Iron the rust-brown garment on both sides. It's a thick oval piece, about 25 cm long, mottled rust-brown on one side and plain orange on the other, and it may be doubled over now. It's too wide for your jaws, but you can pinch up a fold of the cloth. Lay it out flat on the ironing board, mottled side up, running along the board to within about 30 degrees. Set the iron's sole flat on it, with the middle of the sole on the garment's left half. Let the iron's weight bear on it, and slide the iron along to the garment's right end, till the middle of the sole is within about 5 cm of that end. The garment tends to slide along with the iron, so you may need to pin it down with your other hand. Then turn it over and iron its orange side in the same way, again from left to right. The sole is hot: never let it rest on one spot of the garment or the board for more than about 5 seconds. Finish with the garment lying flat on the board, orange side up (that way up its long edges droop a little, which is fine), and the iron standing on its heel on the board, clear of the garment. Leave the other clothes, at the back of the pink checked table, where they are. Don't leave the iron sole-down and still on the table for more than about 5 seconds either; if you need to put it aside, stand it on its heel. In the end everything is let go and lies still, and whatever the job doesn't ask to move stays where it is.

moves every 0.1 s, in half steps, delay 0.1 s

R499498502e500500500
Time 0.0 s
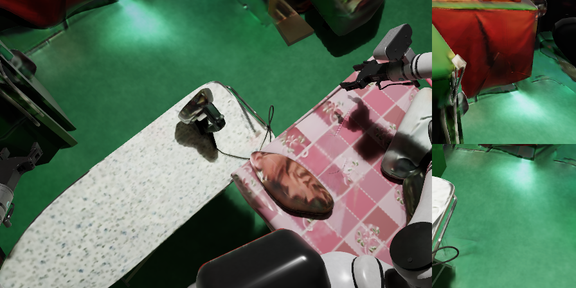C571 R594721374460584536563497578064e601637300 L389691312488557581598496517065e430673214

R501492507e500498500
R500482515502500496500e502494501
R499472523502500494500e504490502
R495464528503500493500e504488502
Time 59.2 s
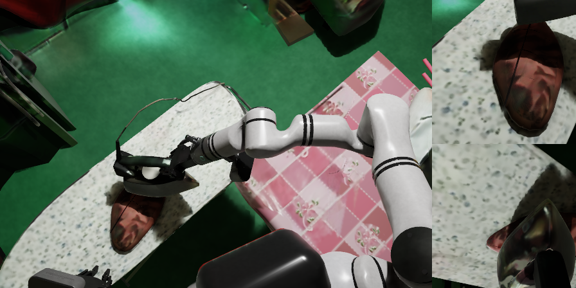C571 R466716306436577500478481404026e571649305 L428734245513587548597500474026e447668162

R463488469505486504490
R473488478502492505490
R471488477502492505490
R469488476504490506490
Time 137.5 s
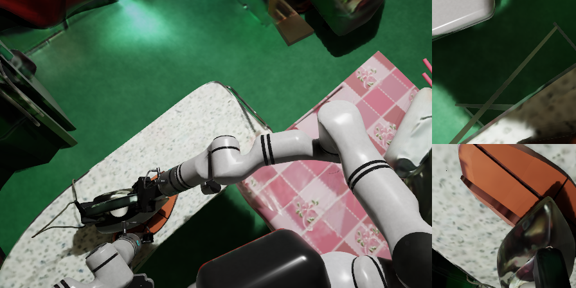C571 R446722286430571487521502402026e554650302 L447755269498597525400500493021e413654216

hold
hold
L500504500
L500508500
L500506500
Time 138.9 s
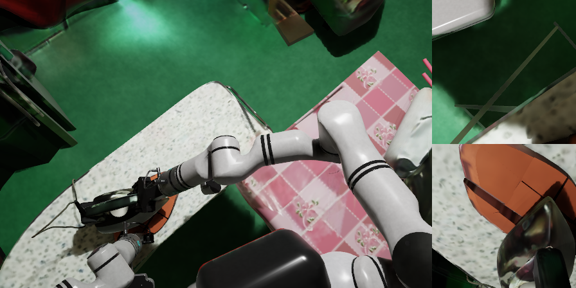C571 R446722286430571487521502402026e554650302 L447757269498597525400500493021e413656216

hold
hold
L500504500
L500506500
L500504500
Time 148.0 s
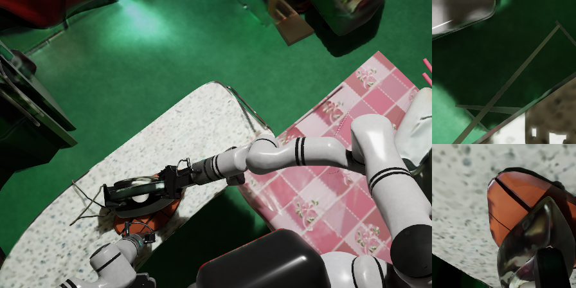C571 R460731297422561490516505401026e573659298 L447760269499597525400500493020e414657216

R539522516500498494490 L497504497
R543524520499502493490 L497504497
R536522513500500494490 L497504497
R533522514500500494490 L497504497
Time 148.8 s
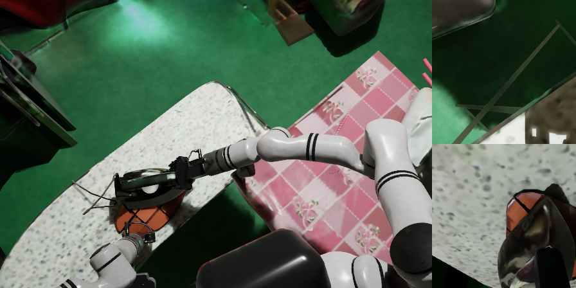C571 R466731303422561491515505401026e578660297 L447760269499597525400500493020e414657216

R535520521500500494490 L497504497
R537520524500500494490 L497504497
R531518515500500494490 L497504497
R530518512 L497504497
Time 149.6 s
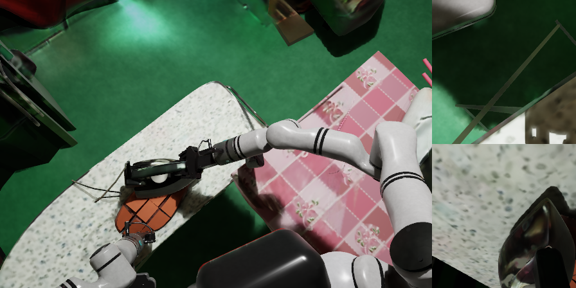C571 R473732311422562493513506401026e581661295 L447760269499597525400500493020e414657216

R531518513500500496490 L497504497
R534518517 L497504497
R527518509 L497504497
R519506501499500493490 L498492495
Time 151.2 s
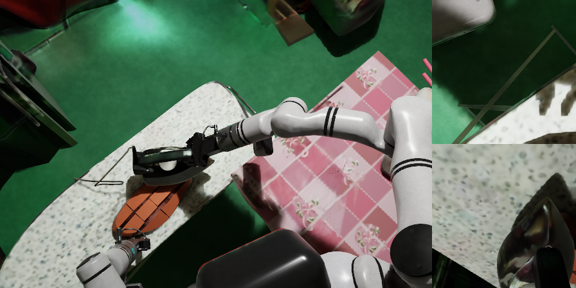C571 R478723316429570496507501400026e584648303 L446746264499597525400500493021e409649212

R509494504497502497490 L488486486
R510498506494506498490 L484486480
R512498507494508498490 L481484477
R511498509494508500490 L483482478
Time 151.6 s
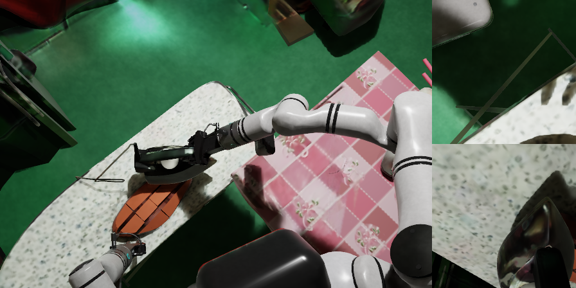C571 R479722317430571497504499400026e584646304 L444743261498597525400500493021e407646210

R514500508494508500490 L483482478
R514500508492508499490 L483482478
R512498507494508498490 L483484478
R508496506494506498490 L487488484
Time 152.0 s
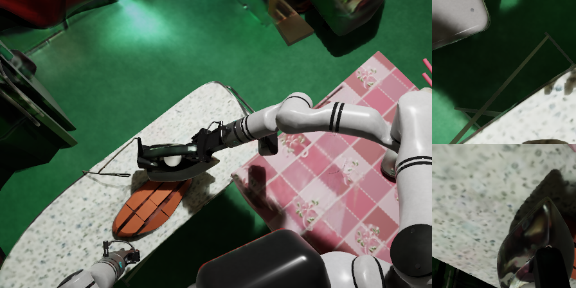C571 R481722319430571497498495400026e586646304 L442740256498597525400500493021e405642205

R510498506496506498490 L487488484
R510498506494508500490e510506496 L486484481
R512498507494508500490e511506494 L483482478
R513500505494508500490 L483482478
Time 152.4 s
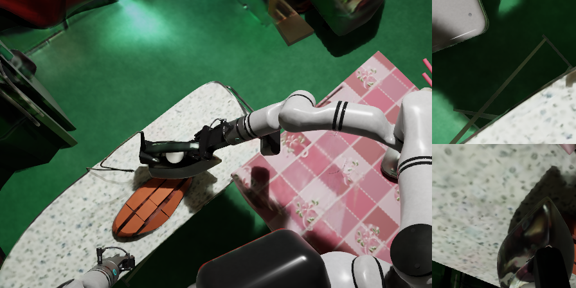C571 R483721321430572499493491401026e587645304 L439737253498597525400500493021e403638201

R514502504494508500490 L483484478
R512498507494508500490 L483484478
R511496509494508500490 L483482478
R508496508494506500490 L487486484
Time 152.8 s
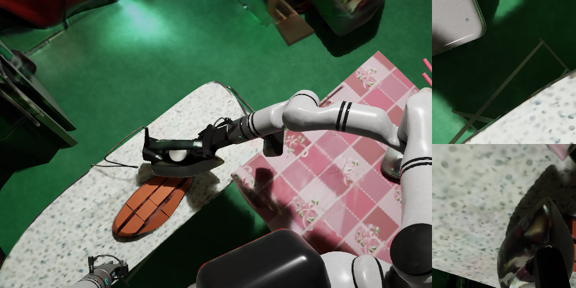C571 R485721322430572500487487402026e589645303 L437734249498597525400500493021e402633197

R515498511490510498490 L491494490
R522498516487518499490 L497498497
R526496520486520498490
R519498512492512499490
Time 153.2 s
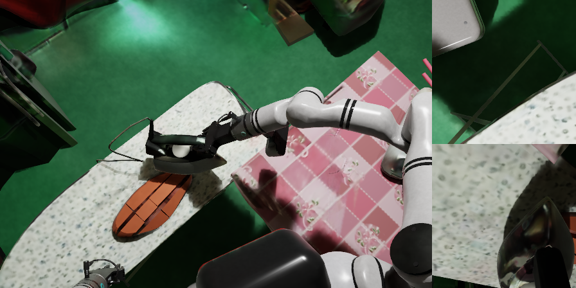C571 R487720324430572501478480404026e590645303 L435733247498597525400500493021e402630194

R517498511490512498490
R522496516487516499490
R527496518486520498490
R521498513490512498490
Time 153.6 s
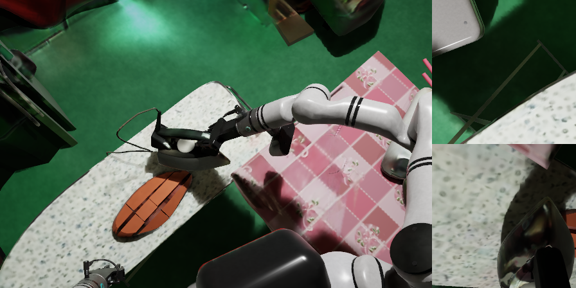C571 R491720327431572503468473409026e592643303 L435733247498597525400500493021e402630194

R517498511492510499490
R521496513487518499490
R526496520486520498490
R519498512492510499490
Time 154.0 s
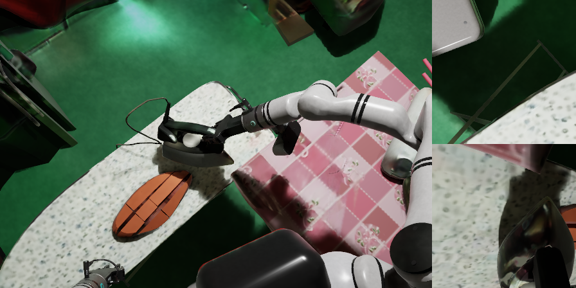C571 R494719330432573505458467415026e594642302 L435733247498597525400500493021e402630194

R518498510489512500490
R519496512487516499490
R522496516487516499490
R520498515490512498490
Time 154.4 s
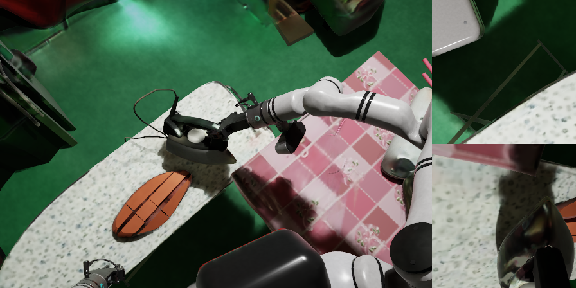C571 R497718333432574506451461422026e596641302 L435733247498597525400500493021e402630194

R518498510490512498490
R518498510492512499490
R516496509492510499490
R514498508492510499490
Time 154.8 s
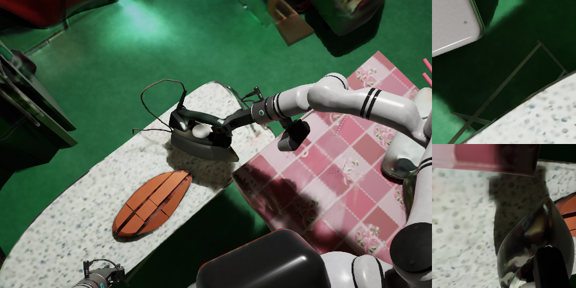C571 R500718335433574507444457429026e597639302 L435733247498597525400500493021e402630194

R514498508492510499490
R512498507494508500490
R511500505494506500490
R511500505494506500490
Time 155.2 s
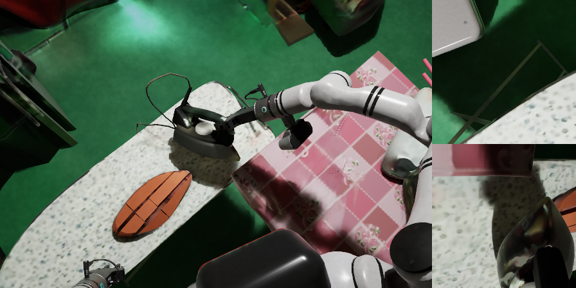C571 R502718337434575508440454434026e598638302 L435733247498597525400500493021e402630194

R511498505494506500490
R510496506494508500490
R510498506494508500490
R511498505494506498490
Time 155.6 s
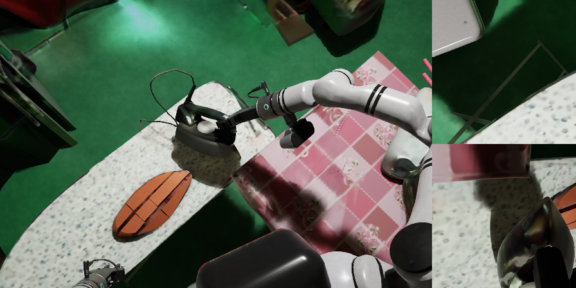C571 R503718338434575508437452439026e598638302 L435733247498597525400500493021e402630194

R511498505494506500490
R511498505494506500490e504504495
R511500505494508500490
R509502504494506498490
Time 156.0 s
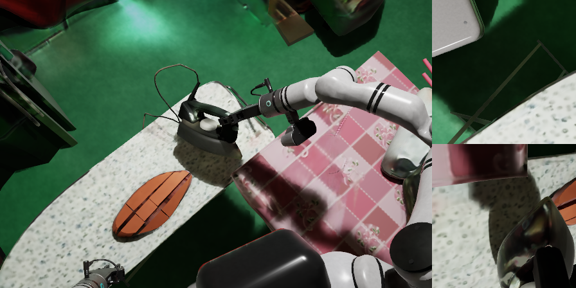C571 R505717339435575509434450444026e599638302 L435733247498597525400500493021e402630194

R508502501496504498490
R507500499
R505500498
R503502497
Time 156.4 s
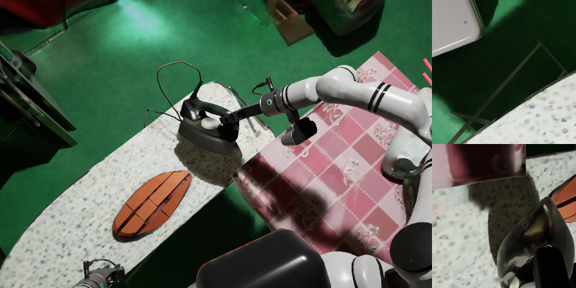C571 R506717340435576510433449446026e599638302 L435733247498597525400500493021e402630194

R503502497
R503502497
hold
hold
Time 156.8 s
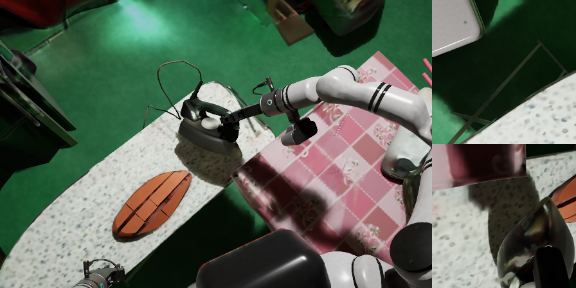C571 R506717340435576510433449446026e599638302 L435733247498597525400500493021e402630194

hold
hold
hold
hold
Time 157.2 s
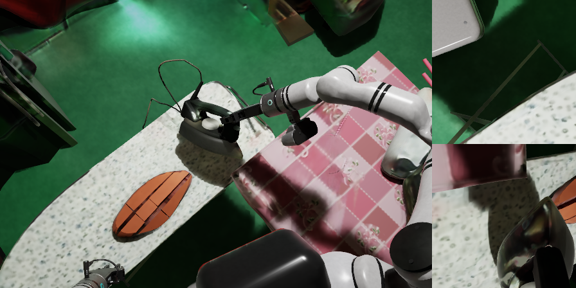C571 R506717340436576509433449446026e599638302 L435733247498597525400500493021e402630194

hold
hold
hold
hold
R500498500486516503490
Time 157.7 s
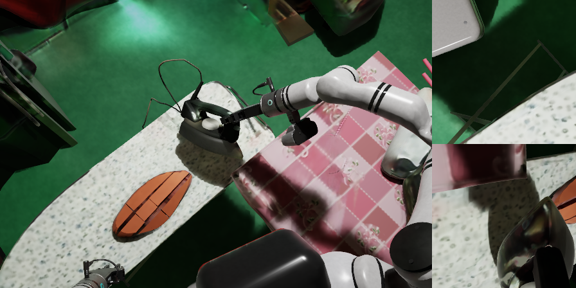C571 R506717340436576509433449446026e599638302 L435733247498597525400500493021e402630194

R500500500472532504490
R499500502454554507490
R498496506440572509490
R497494507437576510490
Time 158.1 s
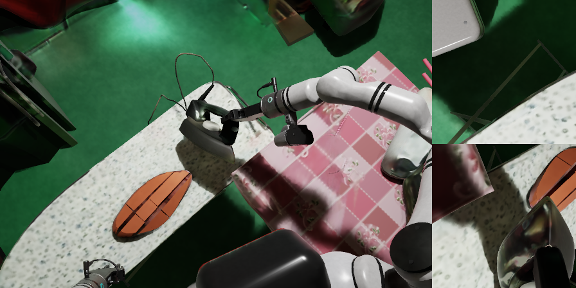C571 R506718339436576508424437485026e599636302 L435733247498597525400500493021e402630194

R499496508440574509490
R500496506438576509490
R498496506438576509490
R496494505438576509490e497496501
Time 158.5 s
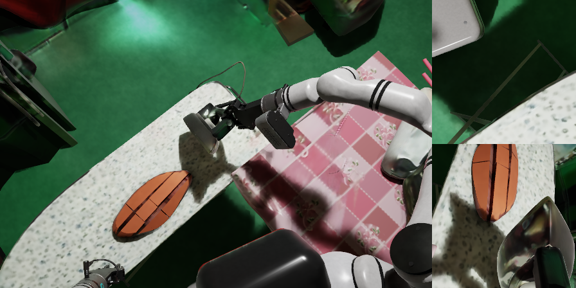C571 R507718339436576508445447565026e598633303 L435733247498597525400500493021e402630194

R498496506438574509490e497500501
R498498504440572509490
R499500502437576510490
R497496507451560508490
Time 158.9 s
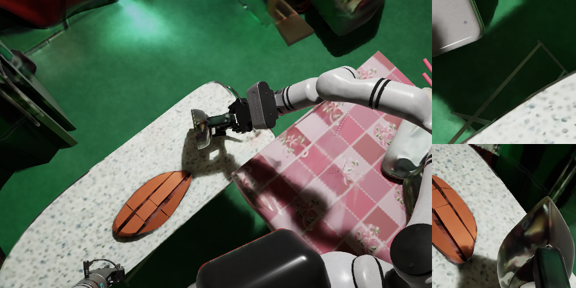C571 R507718339436576508489481598026e598632304 L435733247498597525400500493021e402630194

R497494507465542505490
R494508504485520511490
R491520507499506517490
R490528502500504520490
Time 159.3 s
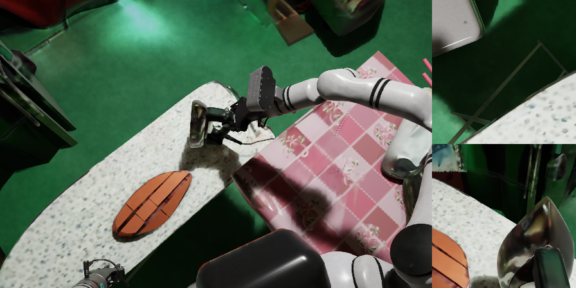C571 R506718340433573509514500599026e598632303 L435733247498597525400500493021e402630194

R491528496499502517490
R498522495498502514490
R507518494499502513490
R509514493500500511490
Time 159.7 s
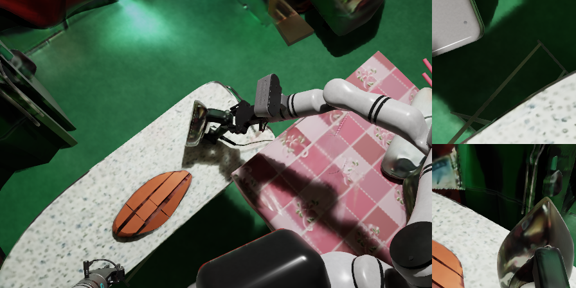C571 R505723341425566511515500599026e600644298 L435733247498597525400500493021e402630194

R508514492498500510490
R503508493497500507490
R502506494499502508490
R502504494501500509490
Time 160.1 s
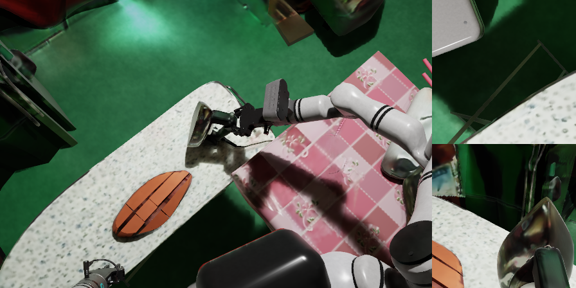C571 R508725340422561512515500599026e602651294 L435733247498597525400500493021e402630194

R505506493499500508490
R504506491499500508490
R501504492499500508490
R501504492497500507490
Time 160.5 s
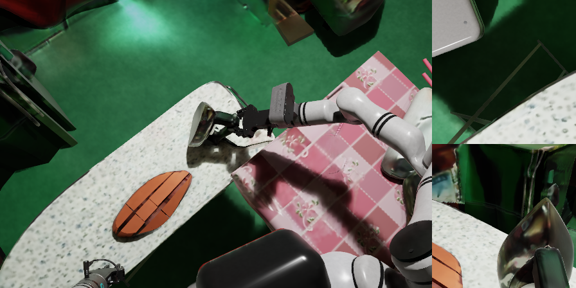C571 R509726340419558513516500599026e602654291 L435733247498597525400500493021e402630194

R499502493497498507490
R499502493499498508490
R501502492499500508490
R502502490499500508490
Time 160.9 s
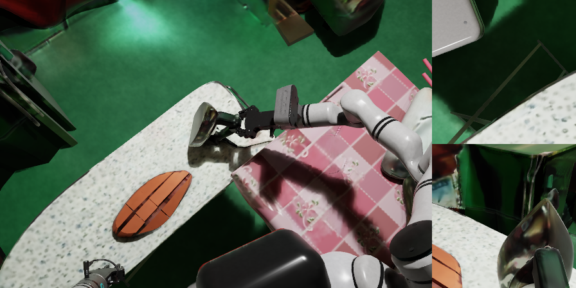C571 R510728340417554513516500599026e601657289 L435733247498597525400500493021e402630194

R502502490499498508490
R502504490499498508490
R502504490499498508490
R502506490499500508490
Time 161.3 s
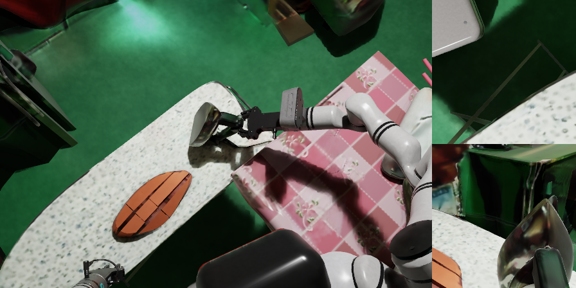C571 R512728340415550514516500599026e601659287 L435733247498597525400500493021e402630194

R500506489
R499506491497498501526
R499506491498496499526
R498506488498498499523
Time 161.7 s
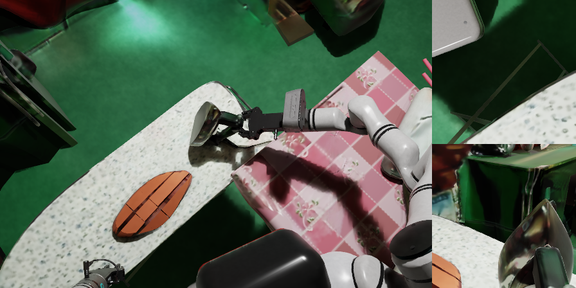C571 R512728340413548514517501599036e600661286 L435733247498597525400500493021e402630194

R500506489498498499507
R500506489
R500506494
R500504496
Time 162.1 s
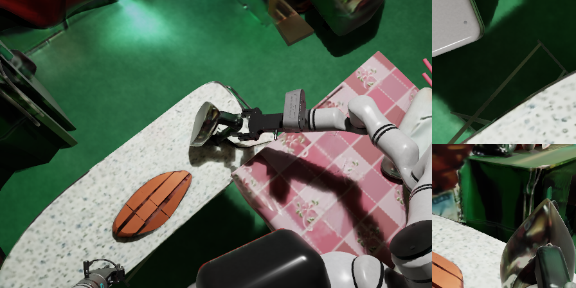C571 R512728340413548514516501599051e600661287 L435733247498597525400500493021e402630194

R500502496
hold
hold
hold
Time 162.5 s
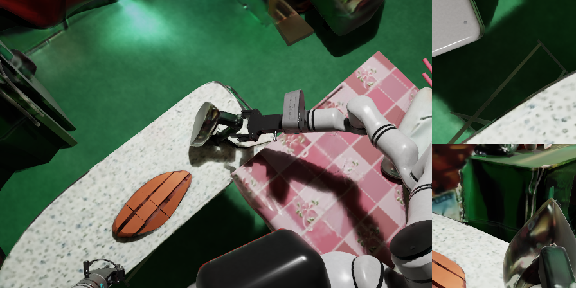C571 R512728339413548513515501599051e600661286 L435733247498597525400500493021e402630194

hold
R511494500
R520486498
R527482498
R527482498
